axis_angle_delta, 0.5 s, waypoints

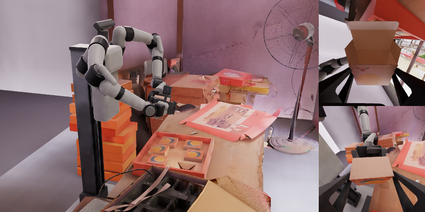R 342 -44 217, -38 92 -13, 91 34 -24, 89. L 313 -4 189, 38 -90 -22, 87 43 -24, 80. Camera 906 -1661 824, -32 88 -34, 94 34 0

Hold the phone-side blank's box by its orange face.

right position: -0.7 1.0 -0.1; rotation: 0.13 0.18 0.97 5.3; gripper: 9.0
left position: 0.1 -0.1 0.2; rotation: 0.14 0.34 0.93 0.2; gripper: 7.7
